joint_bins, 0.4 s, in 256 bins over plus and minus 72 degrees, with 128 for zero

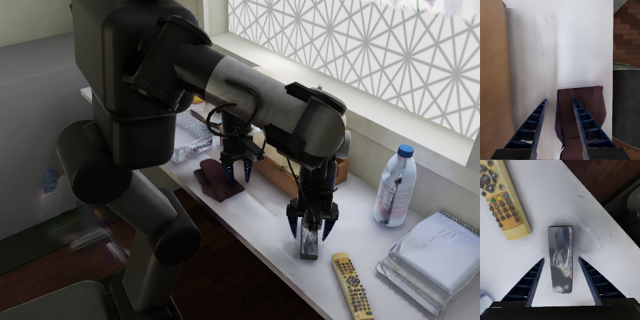R joints -54 -64 81 -93 112 -62 -92, 303 -296 25, -6 -9 -99, -80 60 0, 69. L joints -40 29 -61 -94 -125 -69 -70, 256 0 22, -8 -33 -94, -98 -13 14, 49. Camera -269 -942 863, 40 71 -58, 87 -49 0

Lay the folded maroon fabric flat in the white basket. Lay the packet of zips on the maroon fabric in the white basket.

128 128 128 129 128 129 128 33 128 128 128 128 127 128 127 0
